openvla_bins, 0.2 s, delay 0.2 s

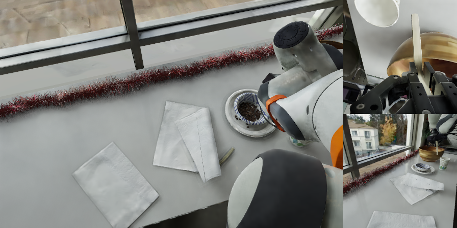R 466 -80 715, 64 26 73, -40 -69 60, 17. Camera 826, 1 -45 -89

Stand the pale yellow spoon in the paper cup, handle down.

139 140 120 137 132 138 1
